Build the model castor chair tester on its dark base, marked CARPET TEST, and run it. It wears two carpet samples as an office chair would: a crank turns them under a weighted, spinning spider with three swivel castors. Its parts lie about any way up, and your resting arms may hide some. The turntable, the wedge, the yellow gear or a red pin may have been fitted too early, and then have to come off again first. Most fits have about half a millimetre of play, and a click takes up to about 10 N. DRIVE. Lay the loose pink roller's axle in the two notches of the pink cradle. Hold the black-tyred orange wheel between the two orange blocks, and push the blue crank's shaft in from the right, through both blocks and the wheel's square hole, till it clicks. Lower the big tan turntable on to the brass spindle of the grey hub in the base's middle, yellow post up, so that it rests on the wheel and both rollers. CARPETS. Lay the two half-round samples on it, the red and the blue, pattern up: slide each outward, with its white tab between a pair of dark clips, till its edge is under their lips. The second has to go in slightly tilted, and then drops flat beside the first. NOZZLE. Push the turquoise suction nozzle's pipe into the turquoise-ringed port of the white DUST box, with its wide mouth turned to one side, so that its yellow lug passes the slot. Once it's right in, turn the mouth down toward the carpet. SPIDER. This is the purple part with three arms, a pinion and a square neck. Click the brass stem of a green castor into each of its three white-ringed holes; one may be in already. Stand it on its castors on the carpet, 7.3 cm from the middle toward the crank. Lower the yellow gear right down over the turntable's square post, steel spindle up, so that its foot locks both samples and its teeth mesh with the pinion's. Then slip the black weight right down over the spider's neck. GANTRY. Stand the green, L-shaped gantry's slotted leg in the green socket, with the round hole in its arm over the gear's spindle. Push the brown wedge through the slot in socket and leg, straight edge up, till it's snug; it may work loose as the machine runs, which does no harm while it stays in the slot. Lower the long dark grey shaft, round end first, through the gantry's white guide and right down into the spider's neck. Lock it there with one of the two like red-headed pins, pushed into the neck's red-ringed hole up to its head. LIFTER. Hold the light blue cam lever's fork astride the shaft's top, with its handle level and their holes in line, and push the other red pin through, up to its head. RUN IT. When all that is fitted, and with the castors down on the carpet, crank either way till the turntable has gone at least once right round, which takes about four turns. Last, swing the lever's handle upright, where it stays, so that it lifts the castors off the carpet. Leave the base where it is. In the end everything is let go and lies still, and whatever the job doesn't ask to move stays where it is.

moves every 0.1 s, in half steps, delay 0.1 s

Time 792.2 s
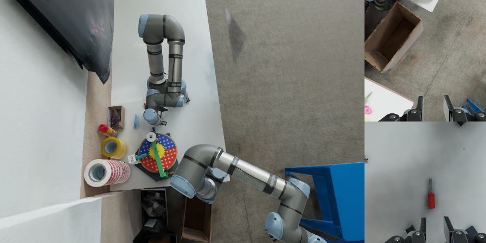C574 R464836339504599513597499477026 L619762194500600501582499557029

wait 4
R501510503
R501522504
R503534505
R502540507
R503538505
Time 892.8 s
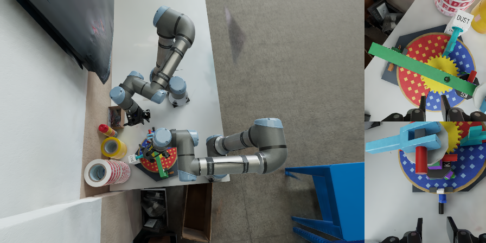C574 R450794329528594482408522468035 L474776283487599494433495574023

R500544521495500509500 L480508464502486494500
R500544519495500509500 L480508464501486496500
R502546515495500509500 L478510464503486497500
R502548513497502510500 L478512464503486497500
R502548513498502508500 L476514463503486497500
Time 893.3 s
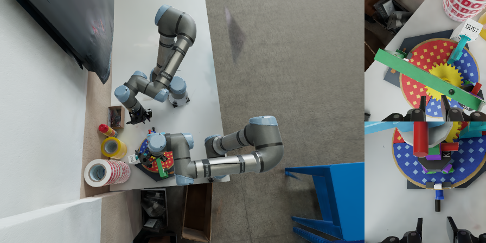C574 R450800332524595480407517468035 L471778277490599494428496569023

R503548511498502508500 L476514463503486497500
R503550511498502508500 L477516461503486497500
R503550511498500508500 L477516461503484497500
R503548511498500508500 L478516464503486497500
R503548509498500508500 L478516464503486497500
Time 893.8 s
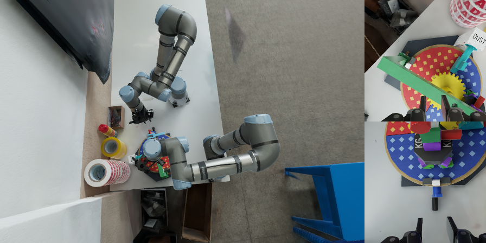C574 R450808333520596478406512469035 L467780272492600495423497563023

R503548509498500508500 L477518466503486497500
R504548508498502508500 L478518464504486495500
R505550506496502505500 L478520464504486495500
R503550505496502505500 L478520464504486495500
R503550505496502505500 L478522464503486497500
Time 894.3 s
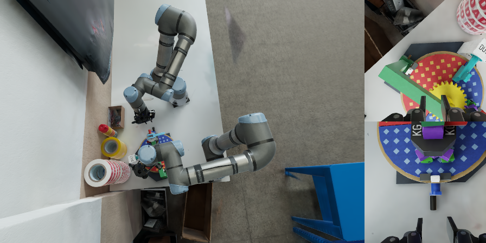C574 R450815334516596477405508469035 L464782267494600496418498558023

R503550505498502506500 L478522464503486497500
R505548506498500506500 L479520466503486497500
R503538503 L485516474503490499500
R503534503498500506500 L486516477503492499500
R504534501 L488516477503492499500
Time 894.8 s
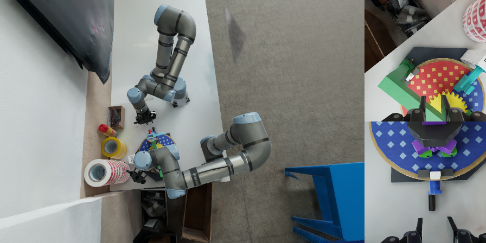C574 R450821335513596476405506469035 L462785262496600497415498552023

R504534501 L488518477503492497500
R504532501499502504500 L488518477503492497500
R504532501 L490518480503492497500
R504530501 L489516482503492499500
R504528501 L491514482503494499500
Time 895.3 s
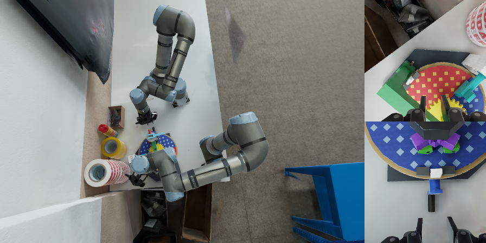C574 R451826335511596475405503470035 L460788259498600499413499549023

R502524501499500502500 L490514484503494499500
R502522501 L492514485
R502520501 L493512487501494498500
R502518501499500502500 L493512487
R502518501 L495510488
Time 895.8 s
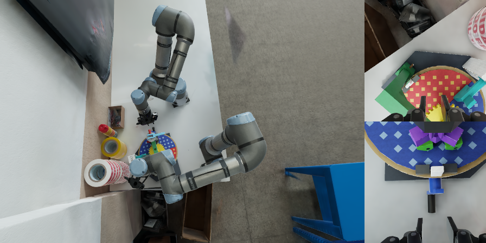C574 R451830335510596475405502470035 L459789257498600499411499546023

R502516501 L495510488
R502514501 L495510490503496499500
R504514501499500502500 L497510491
R504512501 L496508492
R502512501 L496508492
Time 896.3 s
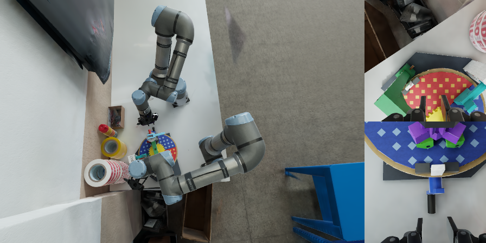C574 R451832335509596474405501470035 L458790255499600500410499545023

R502510501 L498508493
R502510501 L496506492
R502510501 L497506495500498500500
R502510501 L497508495
R502510501499502502500 L497508495501496498500
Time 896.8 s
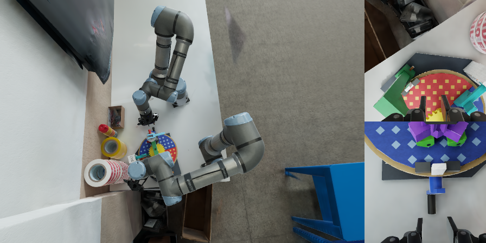C574 R451833335509596474405501470035 L458791254499600500410499544023

R502510501 L498508493
R502510501 L496508492
R502510501 L496506492
R502508501 L497504495
R502506501 L497502495
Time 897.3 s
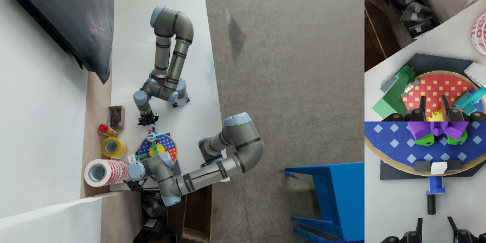C574 R451834335508596474404500471035 L457792254500600500410500543023

R502504501 L499502496
hold
hold
hold
hold
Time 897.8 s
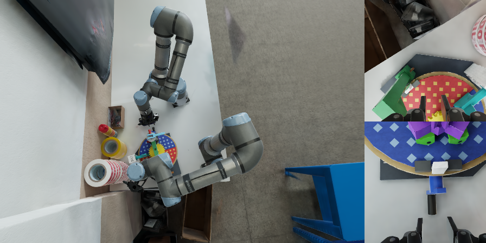C574 R451835335508596474404500471035 L457792253500600500409500542023

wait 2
R501512496
R500522494
R501534490
R502540488
R501538490
R501538490
R501536490
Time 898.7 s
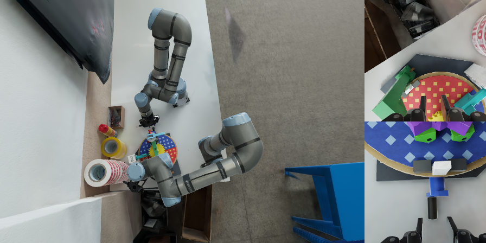C574 R452840334508596474404500471035 L457792253500600501409500542023

R501534490
R503532490
R502530492
R502528492
R502520494
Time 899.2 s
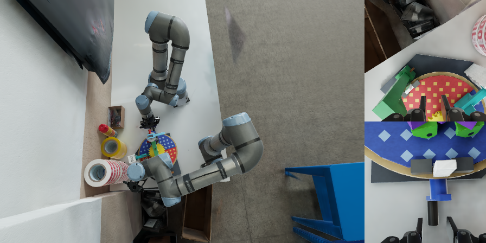C574 R452844333508596474404500471035 L457792253500600500409500542023

R502518494
R501518496
R501518496
R499518496
R499516496
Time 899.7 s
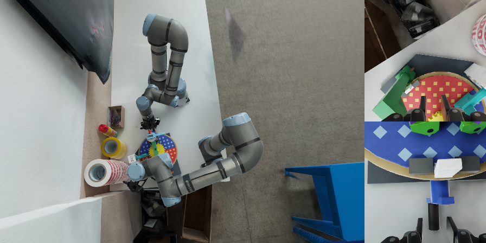C574 R452848332508596474404500471035 L457792253500600501409500542023

R499514496
R501512496
R501512496
R501510496
R501510496
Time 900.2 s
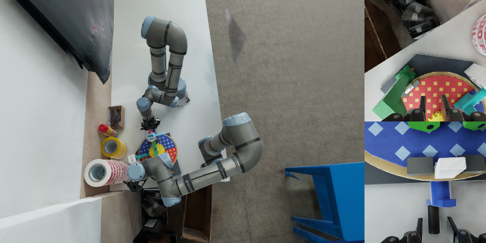C574 R452850331508596474404500471035 L457792253500600501409500542023

R501508498500498500500
R501508498
R501508498
R501508498
R501508498
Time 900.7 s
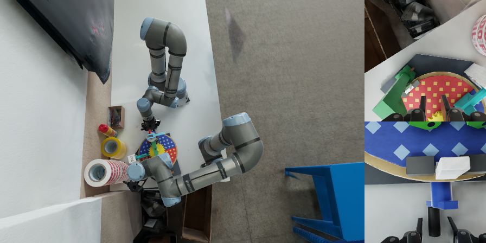C574 R452851331508596474404500470035 L457792253500600501409500542023

R501508496
R501508496
R501508496
R501508498
R501506498
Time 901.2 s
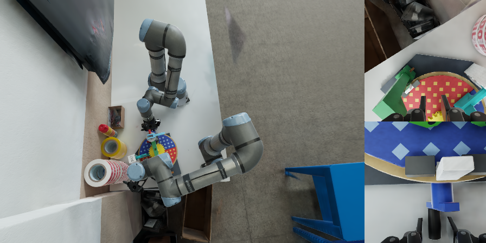C574 R452853330508596474405500470035 L457792253500600501409500542023

R501504498
hold
R501502498498500499466
R500500500498500499466
R500500500500500500466
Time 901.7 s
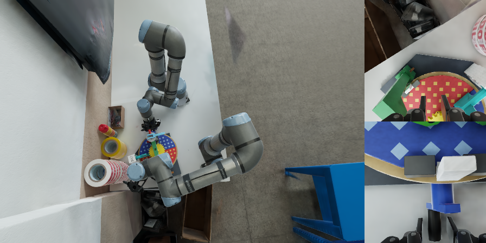C574 R452853330508596474405500470035 L457792253500600501409500542023

hold
R500500500500500500474
R500500500500500500483
R500500500500500500483
R500500500500500500483
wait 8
R508498502
R513496504
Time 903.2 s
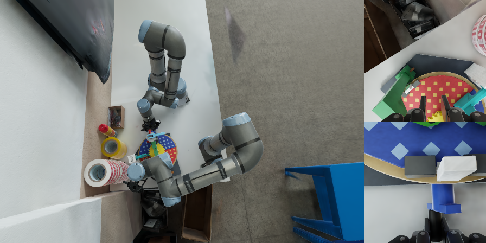C574 R453853330508596473405500470017 L457792253500600501409500542023

R524488510
R530480511
R532470512
R531464510
R523456507
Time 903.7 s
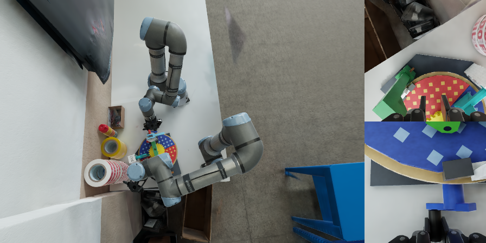C574 R455852331508596473405500470017 L457792253500600501409500542023

R515452505
R504450501
R494448498
R485450495
R475454492
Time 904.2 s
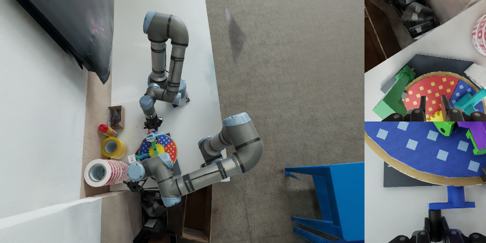C574 R458844332508596474405500470017 L457792253500600501409500542023

R468460488
R462468486
R466476487
R464486487
R462492486
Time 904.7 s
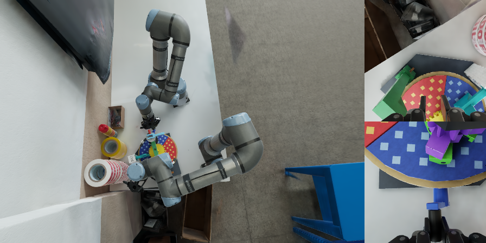C574 R453839331508596474405500470017 L457792253500600500409500542023

R468496488
R466504487
R464510487
R470510489
R469518490
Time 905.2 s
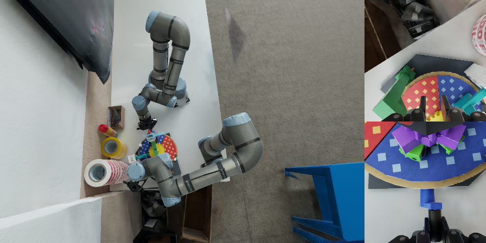C574 R448839329508596474405500470017 L457792253500600500409500542023

R471524491
R477522493
R481528494
R483532495
R487528496
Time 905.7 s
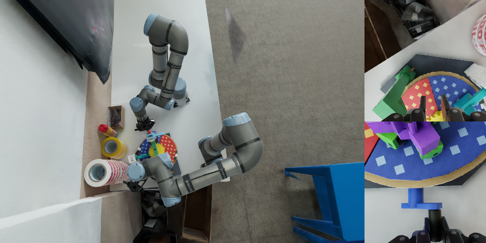C574 R445842328508596474405500470017 L457792253500600500409500542023

R492534498
R498538499
R500532500
R508534502
R513534504
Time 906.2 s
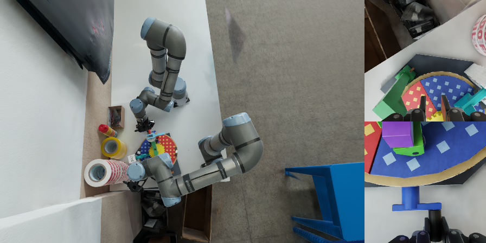C574 R444848327508596473405500470017 L457792253500600500409500542023

R513528504
R521528507
R527526508
R523522507
R531518510
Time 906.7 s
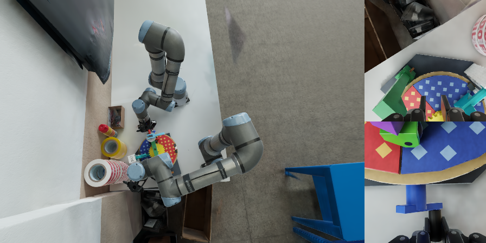C574 R446851328508596473405500470017 L457792253500600500409500542023

R534514511
R531510510
R532504510
R536498511
R531496510
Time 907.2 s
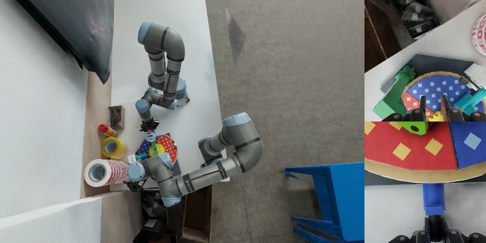C574 R451854330508596473405500470017 L457792253500600500409500542023

R534488511
R534480511
R534472513
R530464511
R523456507
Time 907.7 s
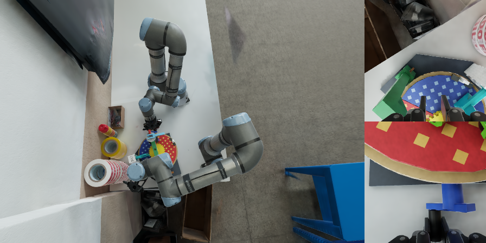C574 R456852331508596473405500470017 L457792253500600500409500542023

R517452505
R506448502
R498448499
R487450496
R478452491
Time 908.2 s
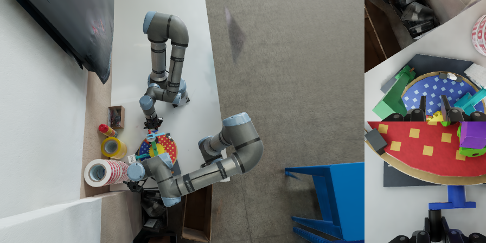C574 R458845332508596474405500470017 L457792253500600500409500542023

R470460489
R462466486
R468474488
R464484487
R462490486
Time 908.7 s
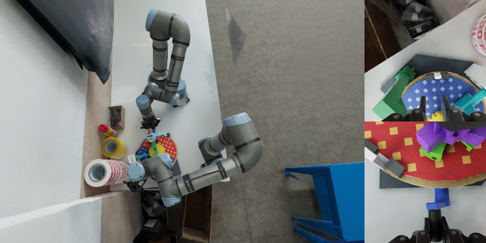C574 R454840331508596473405500470017 L457792253500600500409500542023

R468494488
R466502487
R464508487
R470508489
R469516490
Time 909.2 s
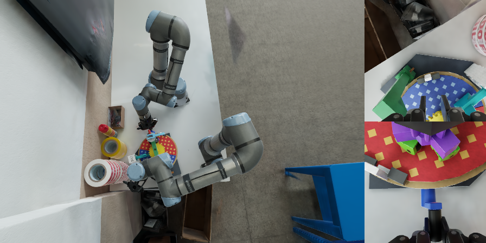C574 R449839329508596474405500470017 L457792253500600500409500542023

R469522490
R475520492
R479528493
R483532495
R487528496
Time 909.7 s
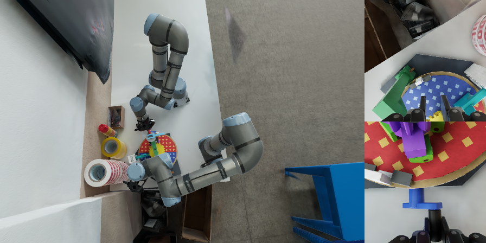C574 R445842328508596473405500470017 L457792253500600500409500542023

R492534498
R496536499
R498532499
R504532501
R510530503
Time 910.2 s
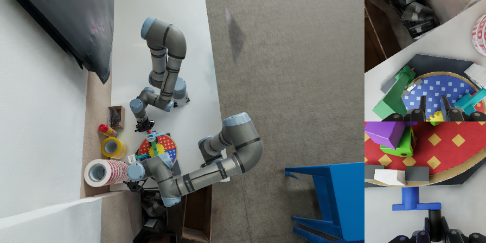C574 R444847327508596473405500470017 L457792253500600500409500542023

R511530504
R510524503
R513520504
R515518505
R515516505
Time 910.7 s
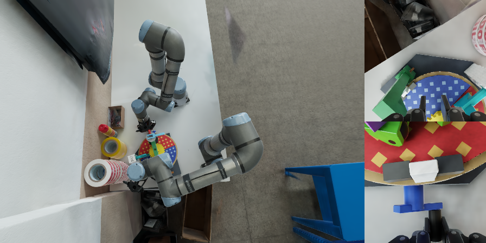C574 R445851328508596473405500470017 L457792253500600500409500542023

R517514505
R515512505
R515510505
R515506505
R515506505
